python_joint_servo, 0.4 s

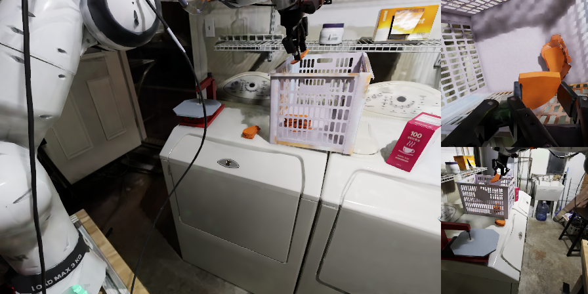R joints 0 36 -12 -56 1 119 -97, 830 -120 323, 43 -16 -89, -90 -5 -43, 45. Camera 44 -455 449, 62 58 -52, 67 -75 -4
arm.servo_j([0.009, 0.620, -0.205, -0.981, 0.023, 2.078, -1.694])
arm.gripper.move(0.045)

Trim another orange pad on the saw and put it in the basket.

arm.servo_j([-0.107, 0.872, -0.078, -0.829, 0.075, 2.135, -2.142])
arm.gripper.move(0.006)
